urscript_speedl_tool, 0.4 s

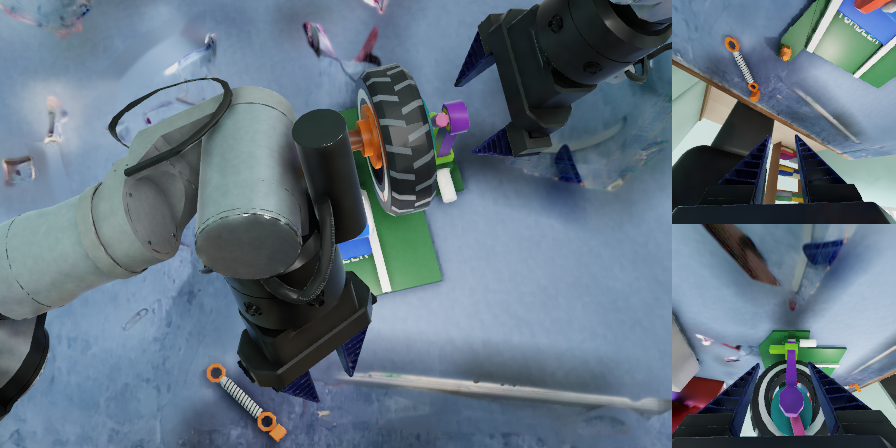R 162 761 330, -32 95 -1, 22 6 -97, 74. L 13 743 57, 18 91 -37, 79 9 61, 38. Camera 858, 2 96 27, 100 -3 0

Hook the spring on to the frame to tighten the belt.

speedl(in_tool([0.000, 0.000, 0.000, 0.00, 0.00, 0.00]), a=5) # right
rq_move(72) # right
speedl(in_tool([0.012, -0.112, 0.053, 0.27, 0.44, 1.08]), a=5) # left
rq_move(162) # left
